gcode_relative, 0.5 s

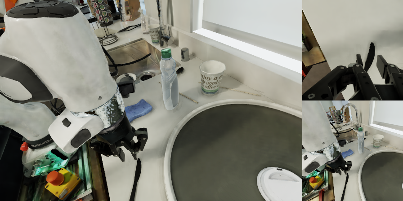R 248 -262 58, 0 -1 -100, 94 -34 0, 30. Camera 283 -482 415, 20 71 -67, 89 -41 -18

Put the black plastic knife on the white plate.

G91 G1 X-9.9 Y-20.5 Z-2.1 A0.4 B-0.2 C-5.7 S29.9
